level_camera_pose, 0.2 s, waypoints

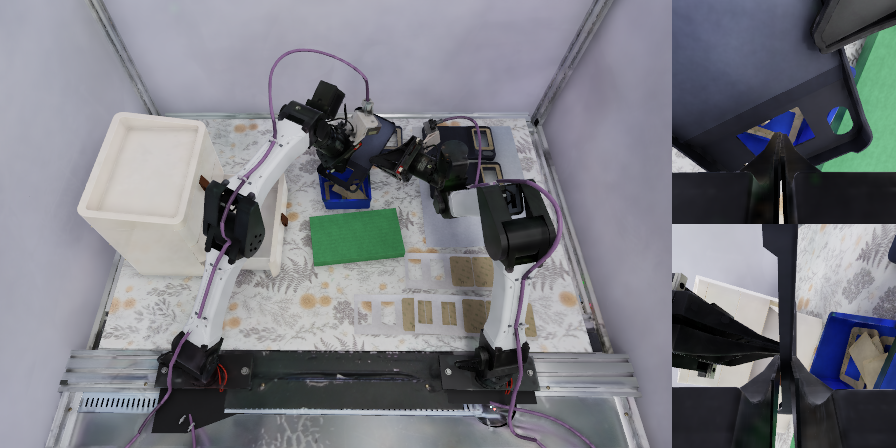R 88 807 655, -80 5 60, 27 92 29, 9. L 7 825 645, 52 82 23, 42 -1 -91, 0. Camera 951, -1 86 51, 100 1 0
R522702414420505560527592529009 L502706411552582523542499409000

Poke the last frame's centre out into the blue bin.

R523702414421505561527592528000 L501705410551583523543499410000
